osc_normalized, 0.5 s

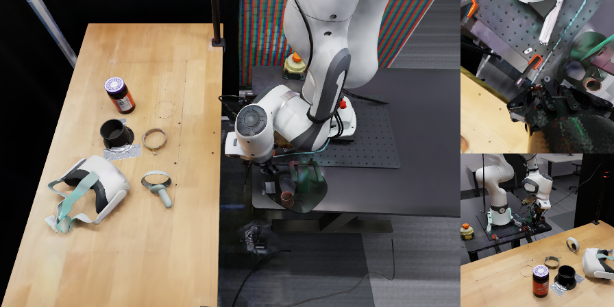R 162 199 38, -16 -15 -98, -65 76 -1, 30. Camera 237 600 904, 3 -45 -89, -100 -6 -1

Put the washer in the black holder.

[-0.018, -0.013, -0.104, 0.002, -0.001, -0.004, 0.32]
